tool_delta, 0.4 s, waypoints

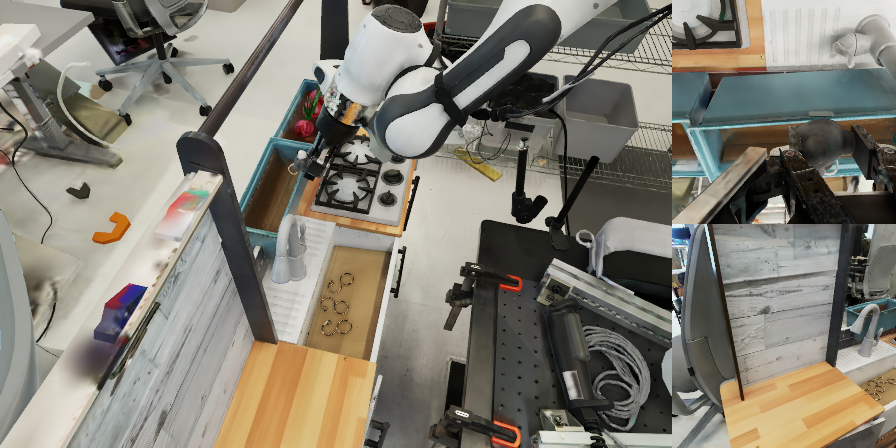R -45 602 643, -38 92 12, -25 2 -97, 41. Camera 945, 0 77 64, 100 0 0

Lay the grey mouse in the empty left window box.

R446489534498493500462
